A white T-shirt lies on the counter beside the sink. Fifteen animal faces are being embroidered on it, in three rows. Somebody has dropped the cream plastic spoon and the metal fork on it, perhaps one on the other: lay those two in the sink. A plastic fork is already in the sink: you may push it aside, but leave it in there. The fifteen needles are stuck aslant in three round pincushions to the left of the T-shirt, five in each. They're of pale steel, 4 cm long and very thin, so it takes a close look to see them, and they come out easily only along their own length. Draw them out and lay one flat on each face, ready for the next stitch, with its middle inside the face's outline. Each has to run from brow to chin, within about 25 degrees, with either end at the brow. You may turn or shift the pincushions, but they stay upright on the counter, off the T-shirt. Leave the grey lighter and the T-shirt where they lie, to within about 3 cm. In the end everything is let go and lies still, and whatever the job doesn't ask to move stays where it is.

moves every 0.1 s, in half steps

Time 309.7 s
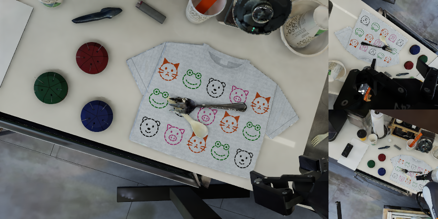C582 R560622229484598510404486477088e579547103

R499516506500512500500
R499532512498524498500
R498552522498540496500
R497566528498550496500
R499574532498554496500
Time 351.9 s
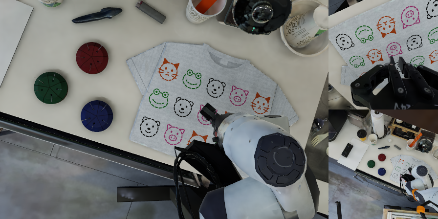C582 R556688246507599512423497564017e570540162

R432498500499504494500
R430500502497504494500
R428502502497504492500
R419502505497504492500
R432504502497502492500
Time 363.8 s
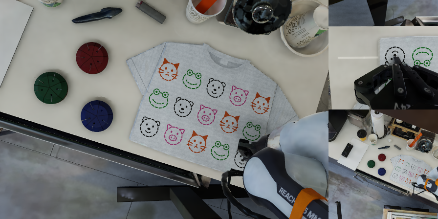C582 R584705222492596475406501533002e580545173

R500504502
hold
R496496498
R496494498
R496494496
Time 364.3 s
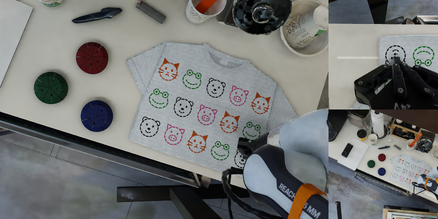C582 R584706222491596474405500532002e581546175

R498494496
R498494496
R500494498
R500494498
R500494500
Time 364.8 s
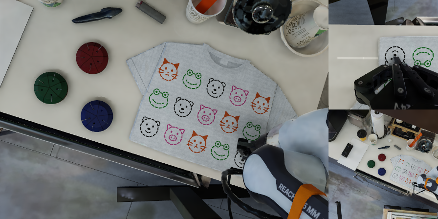C582 R583706222491596474405500532002e581546175

R500496500502502500515
R500498500500502500515
R500500498500502500513
hold
R494480499
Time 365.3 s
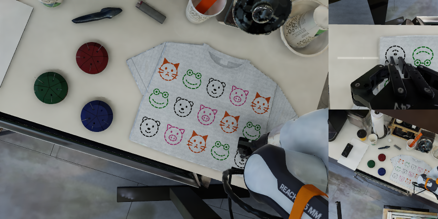C582 R584705222491596474405500532017e580545174

R488460501502500500500
R461434511504494498500
R434416520506490499500
R416418523508488499500
R407428524508488499500
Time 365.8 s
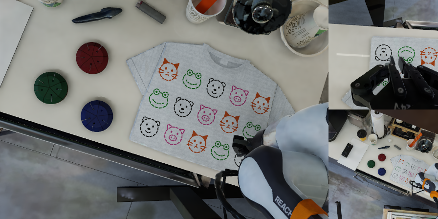C582 R576694225493597475404500526017e575541165

R410440522508490497500
R410458522508488497500
R407470524510486499500
R405478528510486499500
R401488531510484501500
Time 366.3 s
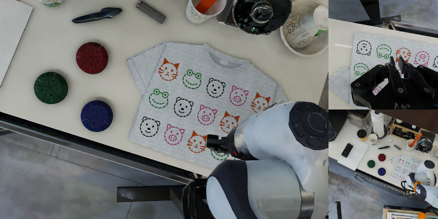C582 R560686229498598480401501515017e569539158

R398494537512484501500
R398500539512482501500
R398506543514482501500
R398510545514480501500
R397516547514480501500
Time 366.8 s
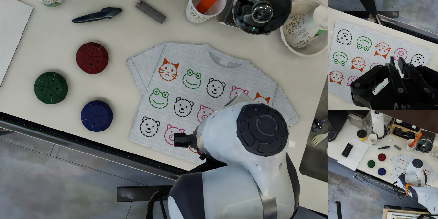C582 R542684234501599487400501501017e566540158

R395518547512480503500
R393518549512480503500
R391518548512480503500
R389518548512482505500
R387518548512482505500
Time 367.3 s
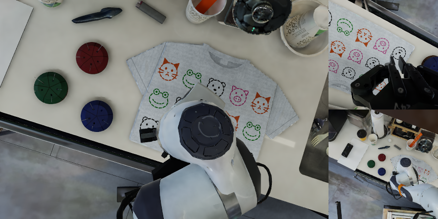C582 R526684240503600494401502487017e564541164

R389520546512480505500
R387520546511480507500
R385520546511480507500
R386520544511480507500
R386520544511480507500
